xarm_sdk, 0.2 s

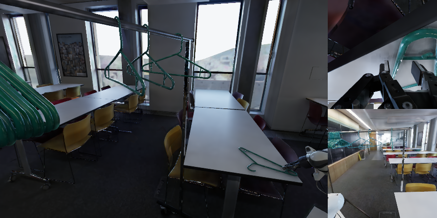R 382 -538 19, 69 0 -72, 1 100 1, 40. Camera 52 707 749, 79 -53 -30, -55 -83 1
arm.set_servo_cartesian([381.8, -537.5, 19.3, 179.2, 43.7, 179.0])
arm.set_gripper_position(389)

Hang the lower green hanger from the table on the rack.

arm.set_servo_cartesian([390.8, -541.2, 11.9, 180.3, 45.0, 180.2])
arm.set_gripper_position(0)
